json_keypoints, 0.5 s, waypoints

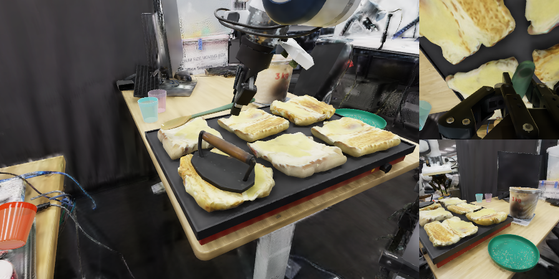R 576 121 166, 28 11 -95, -74 65 -15, 22. Camera 205 528 382, 66 -57 -48, -66 -75 -2
{"arm": {"points": [542.5, 107.8, 280.3, 591.9, 107.3, 169.0, 561.0, 134.5, 162.9]}}

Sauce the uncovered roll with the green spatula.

{"arm": {"points": [544.9, 91.5, 247.3, 585.6, 81.5, 133.1, 555.4, 108.3, 127.2]}}
